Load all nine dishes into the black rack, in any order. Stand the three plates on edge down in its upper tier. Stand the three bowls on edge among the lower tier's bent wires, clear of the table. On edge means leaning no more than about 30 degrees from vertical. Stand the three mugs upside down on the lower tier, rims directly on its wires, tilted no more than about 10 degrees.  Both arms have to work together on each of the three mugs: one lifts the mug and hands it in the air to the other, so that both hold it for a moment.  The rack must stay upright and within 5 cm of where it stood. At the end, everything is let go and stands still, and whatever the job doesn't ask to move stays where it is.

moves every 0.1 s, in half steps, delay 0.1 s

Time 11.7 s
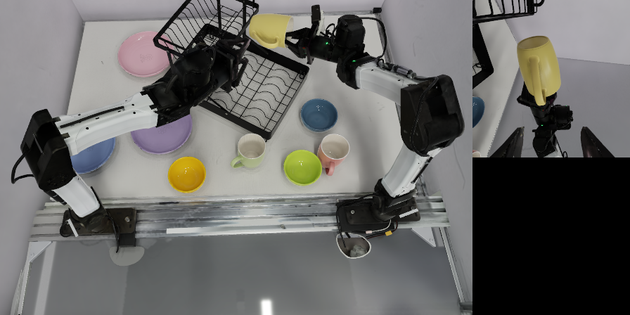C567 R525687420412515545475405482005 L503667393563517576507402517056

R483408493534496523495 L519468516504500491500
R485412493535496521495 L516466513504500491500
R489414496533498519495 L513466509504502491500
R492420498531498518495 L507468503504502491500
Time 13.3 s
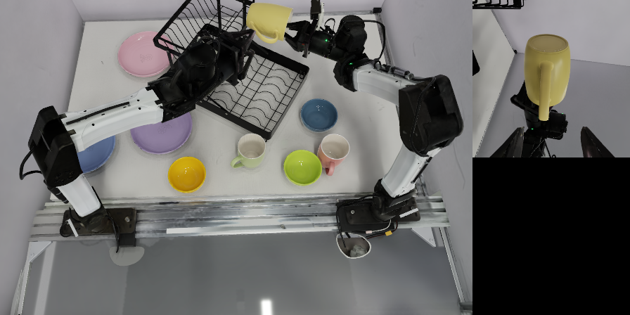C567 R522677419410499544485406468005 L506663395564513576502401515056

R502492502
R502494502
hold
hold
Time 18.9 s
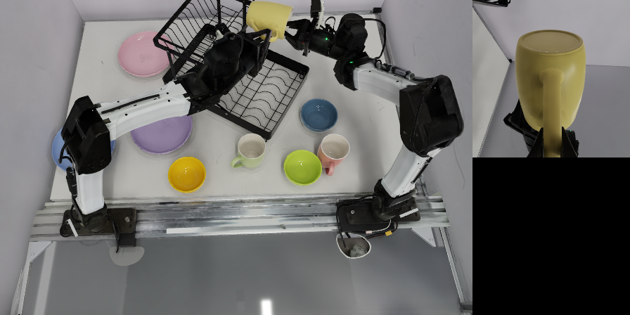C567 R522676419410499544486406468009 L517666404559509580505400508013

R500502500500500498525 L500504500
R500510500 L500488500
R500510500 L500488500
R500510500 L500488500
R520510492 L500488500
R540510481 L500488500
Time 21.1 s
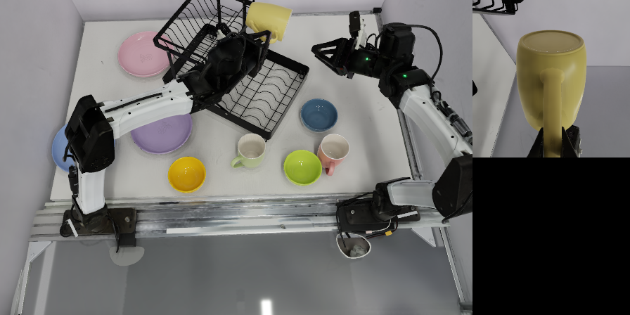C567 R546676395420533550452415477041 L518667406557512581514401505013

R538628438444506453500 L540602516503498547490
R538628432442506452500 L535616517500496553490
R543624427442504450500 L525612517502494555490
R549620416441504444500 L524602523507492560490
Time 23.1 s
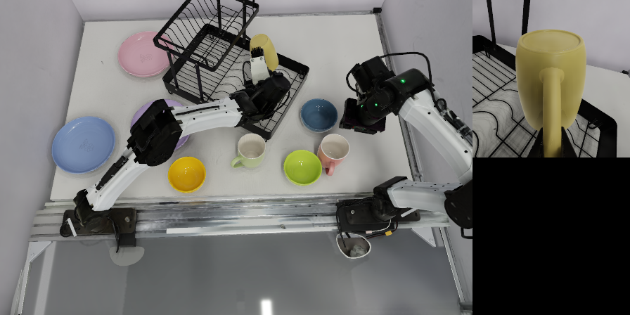C567 R571709360487598516402484515041 L516719418505533594598478503013

R533568445464506477500 L422560536505474536490
R533564447464506477500 L429556529504476531490
R533564447463504479500 L437558522503478527490
R533562447463504479500 L439562519501480527490
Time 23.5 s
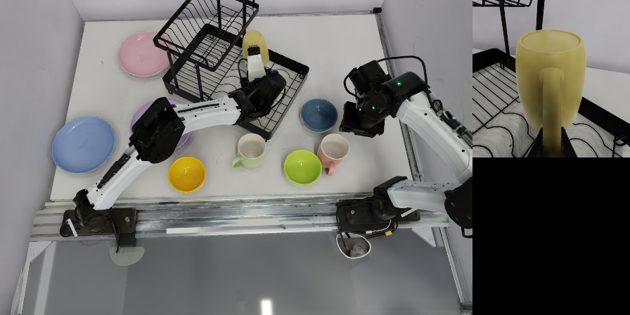C567 R571711360488598516402485516041 L511720423498528596599486507013

R533562445463504479500 L442566515499480526490
R533560445463504479500 L442566513497480526490
R533560445464504477500 L442564513497480524490
R533560443464504477500 L442562513498482522490
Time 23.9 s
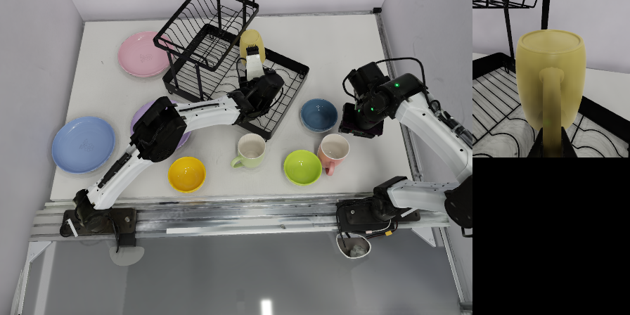C567 R571713360488598515402485516041 L509723425495527596599490508013

R533560443464504477500 L445558512498482520490
R533558443463504479500 L449554509496482520490
R535554444463504479500 L452554505497482518490
R535552446463504479500 L457554502495484517490
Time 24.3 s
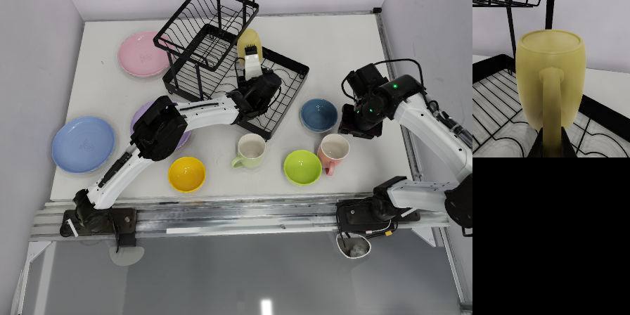C567 R571714360488598515402486516041 L508724426493526596599492509013

R535552444463504479500 L459552502495484517490
R533552443463504479500 L457550502495484515490
R531544445467502479500 L459548502495484515490
R527524454474502485500 L461544501495486515490
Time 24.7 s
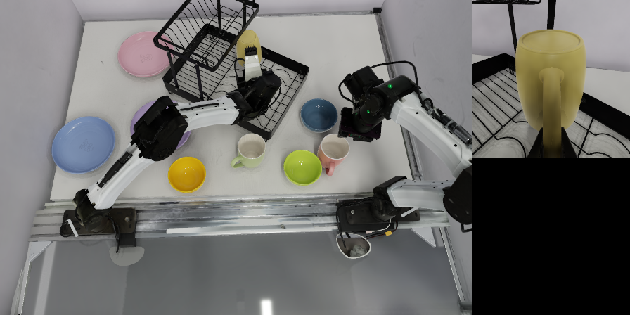C567 R573719357493600507402492518041 L506725427491526596599494511013

R521508467483502491500 L467536500496488511490
R515502476489502494500 L476522497497492507490
R509502483493500495500 L489508496
R504500491 L497500495
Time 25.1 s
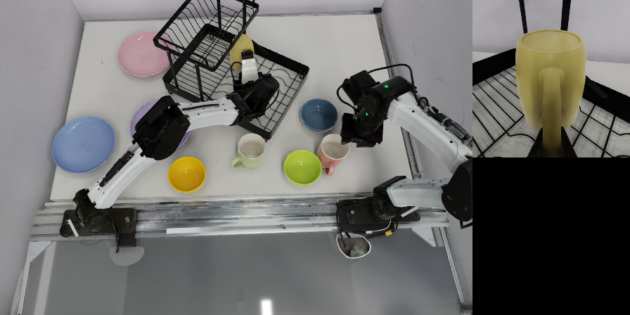C567 R575720354497600501402497519041 L502730427484527595599500516013

L503496496
L505496497
L505496497
R497500504 L505494497
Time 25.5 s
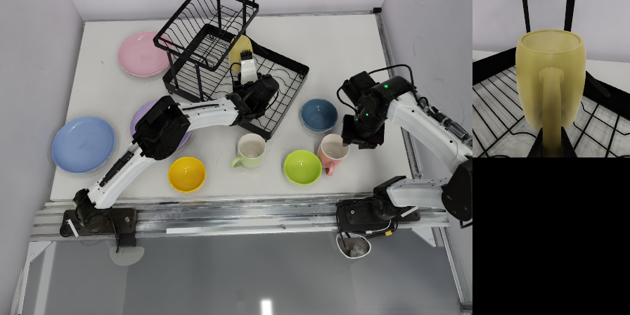C567 R576720353498600500402498519041 L502731427484527595599500517013

R497500504 L505496497
R497500504 L505496497
R497500504 L504494499
L504494499
L504494499
R500516502 L495498515498504500490
R500532502 L488502532494506501490
R500546502 L479506547494506501490
R497550506 L472508562494506501490
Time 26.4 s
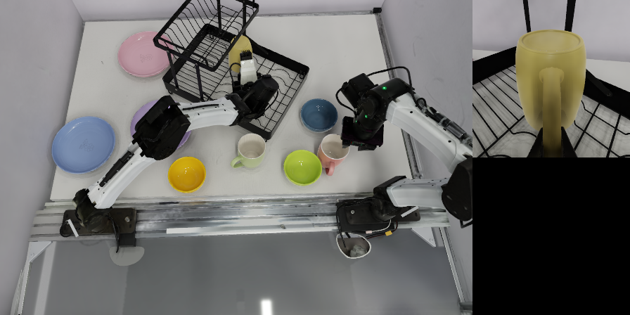C567 R576724352499600498402499519041 L501731428484528595599500517013

R494544511 L469510567496506499490
R493538513506500503500 L475512566498506500490
R491530513506500503500 L492518551500508498490
R493524513506500503500 L505524538501510496490
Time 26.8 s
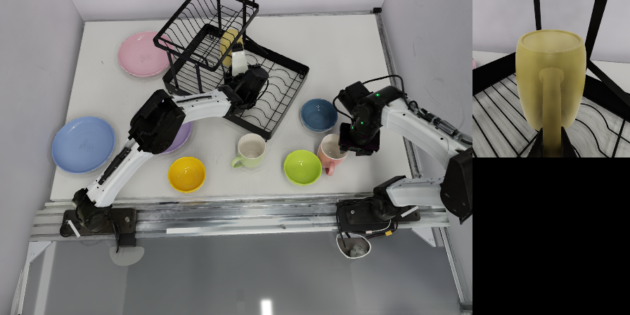C567 R576730352499600498402500519041 L493733436481530594598502519013

R494520511506500503500 L517522526501512496490
R494518509 L521516520501512494490
R497512507504500503483 L519506518503510494490
R497506506504500503483 L517506518501510494490
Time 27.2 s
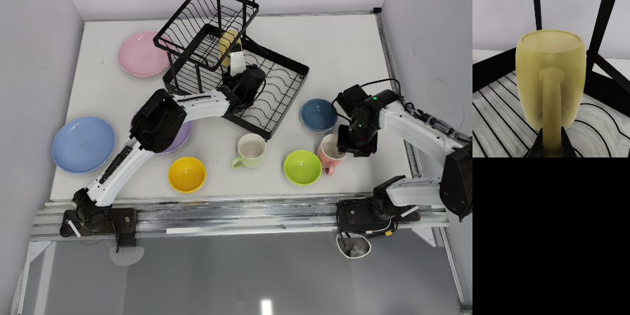C567 R576733352498600499402499519036 L493736437482530594598502518013

R497502506502500502489 L515506517501508496490
R497502504 L515506517501508496490
L513504517501508496490
L513504517501508496490
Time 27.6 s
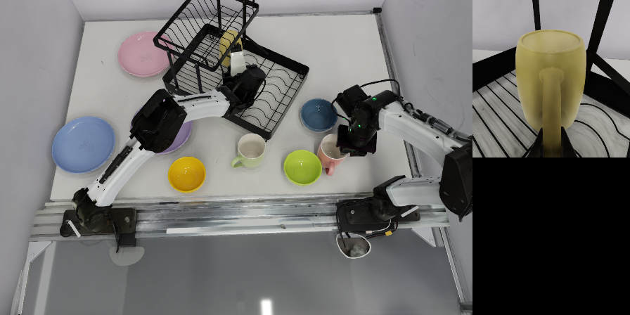C567 R575733353498600499402498519025 L493736437483530594598502517013

R500500502502500502489 L511504514501508496524
R500500500500500500489 L508504510498506498524
R498500500500500500493 L505504505498504500521
L500522498493504505500
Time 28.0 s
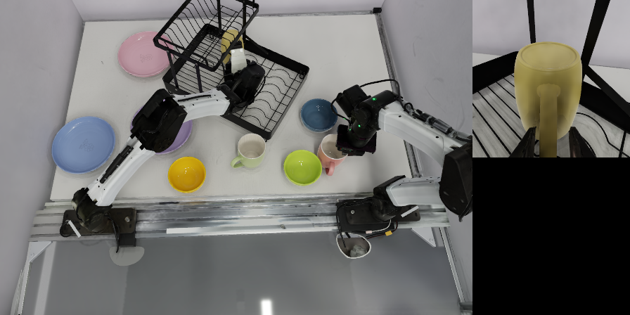C567 R575734353498600500402498518014 L495732440486526596599495516035

L498536491490504508500
L496536491490502510500
R500500500500500500485 L494534491490502508500
R500500500500500500485 L492534490490500508500
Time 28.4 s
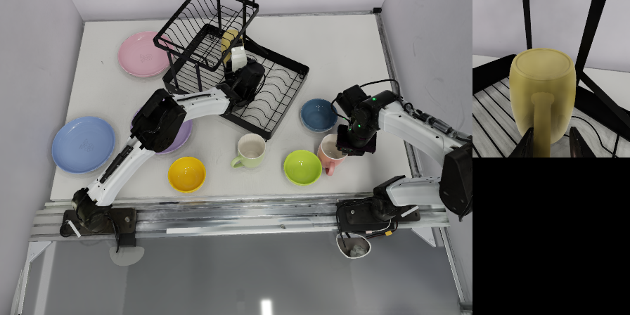C567 R575734353498600500402498519006 L496732440487527595599496514035

R500500500500500500494 L493530493492500509500
R496498501 L493524495495498505500
R496498501 L497516495
R498498502 L496508497
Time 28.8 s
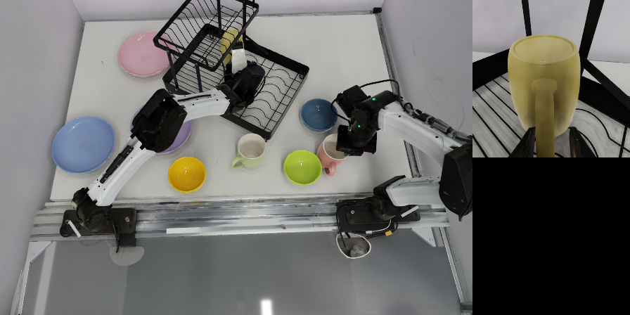C567 R576734353499600500402499518005 L495736440487530594599500514035

R498498502
L500494500
R498490502 L504486478
R498480502 L508478457
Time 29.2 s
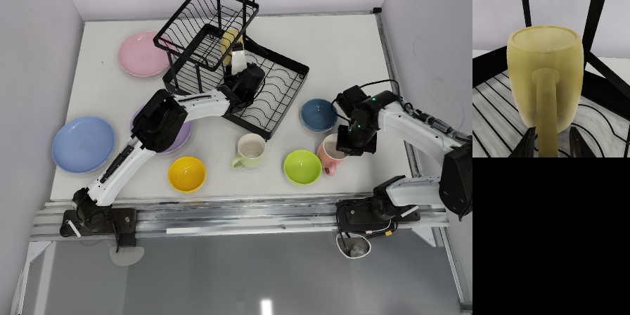C567 R576734353499600500402499518005 L495738439486531594599501514035

R498472502 L518470438
R497464504 L533434435508500491500
R497454506 L556412429506504489500
R494448509506500503496 L566400431507502483500
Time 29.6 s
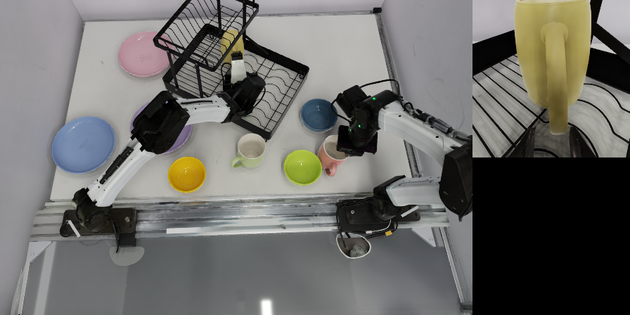C567 R576733352500600498402500519005 L496742431486534593599505513035

R494446509505500505496 L565384437508500477500
R497448507 L562374441509500473500
R497454506 L554370453512500472500
R497454506 L546360452511500463500
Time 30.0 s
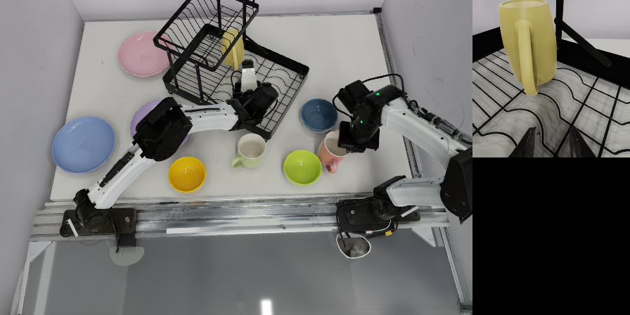C567 R576728353499600499402499519005 L505738421491536593600501509035

R497452507503500505496 L540354449510502457500
R496452509505500505496 L536356448509502455500
R495444515506500509496 L528358440506504448500
R497440518506500511496 L523368433502508445500
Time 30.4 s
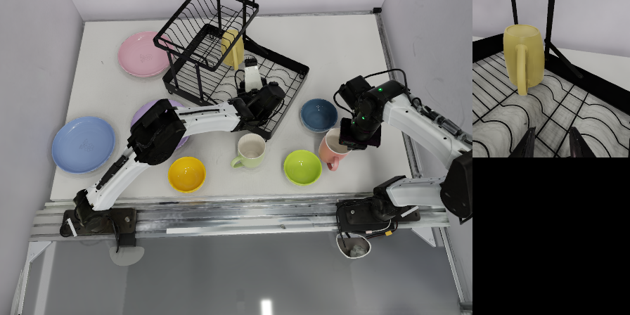C567 R576724353499600499402499519005 L509724415497534594598485509035

R497444518506500511496 L515398444500508455500
R489434524509500518496 L513396445499510451500
R482428529508498522496 L511392443498510445500
R464418540512500535496 L505390434496512438521
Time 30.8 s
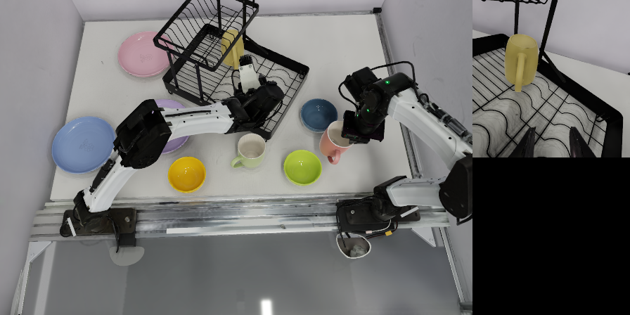C567 R576718356495600501402495521005 L509716407505537593595470507035

R447418551514500543496 L506372428497512430521
R429430554513500551496 L506366428500512425514
R416438555512498555496 L503368431498512424500
R405442559515498560496 L499380433498512424500
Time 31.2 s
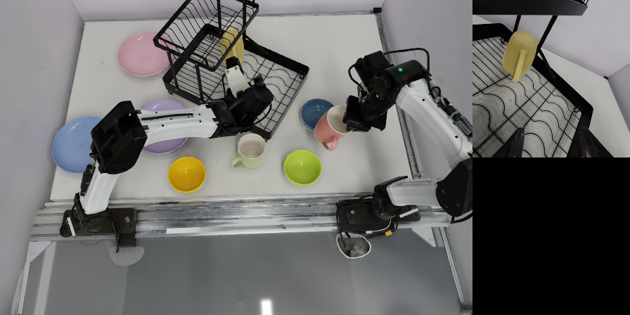C567 R570710362478598504405478524005 L506704397517537591585447505055

R397438568518500567496 L496388434496514426500
R394434573521502569496 L492392433496514428500
R391428579521502571496 L493390431496514428500
R391424581523500574496 L493390431496514428500
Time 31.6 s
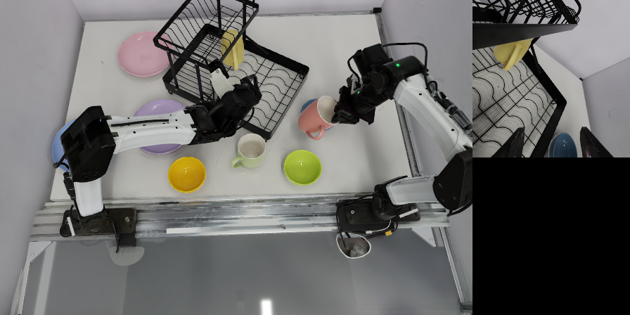C567 R559707368457590508413457524005 L502695389530534589568427506055

R389420581522500576496 L491392431496514428500
R391416581522498577496 L488398433497514428500
R393412579522498577496 L488400435497514430500
R396412574519494579496 L492404435497514432500
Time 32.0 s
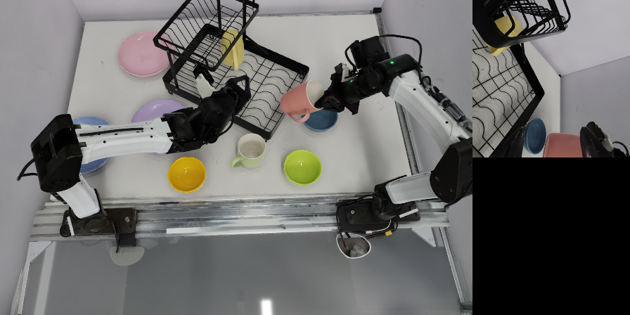C567 R546702377436576514428435525005 L498686381541528587546412506055

R399412570519492579496 L494404438496514434500
R402406567521488579496 L501408439498512436500
R402396565523486580496 L505414442497510440500
R404386557527482581496 L512420447498508445500
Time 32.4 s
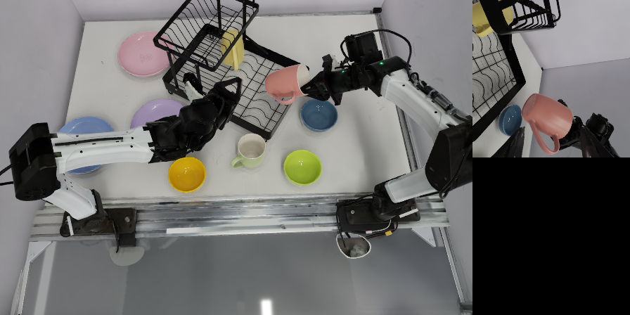C567 R536700386419556517449418528005 L497678373550519584524403508055

R407382549530480579496 L513428454498506449500
R427390531528480564496 L508436467500504459500
R432390513529478559496 L507444483500502467500
R440392503533478553496 L507448495503500474500
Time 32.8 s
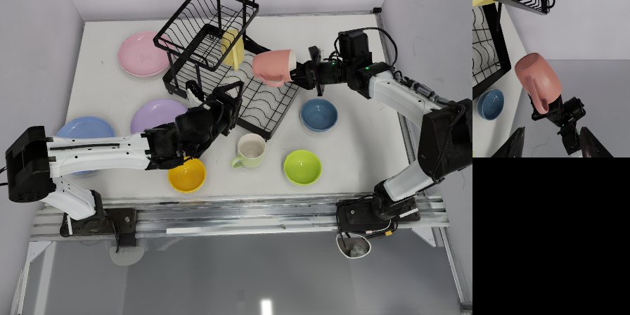C567 R526695394408535517471408527005 L499675368555514583510401510055

R442398497533478551496 L510452500503500476500
R450410495531480543496 L512454500504500480500
R461416492532484537496 L516456501503500482500
R469420490530486532496 L518458501503500482500
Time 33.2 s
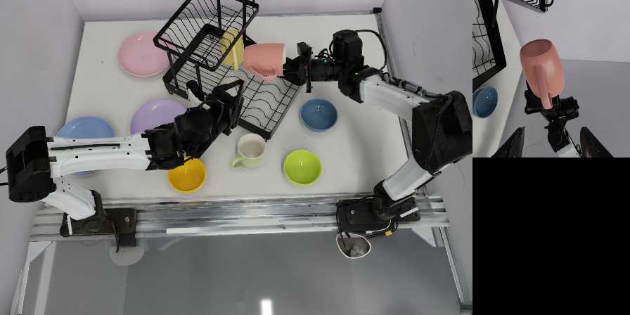C567 R519691394403520514483405525005 L500675369555513583507401511055

R472422486533486531496 L518452501503500482500
R474428485531488528496 L518452501506500481500
R476432485530488526496 L516450503506500481500
R478434486530490526496 L516450503505500483500
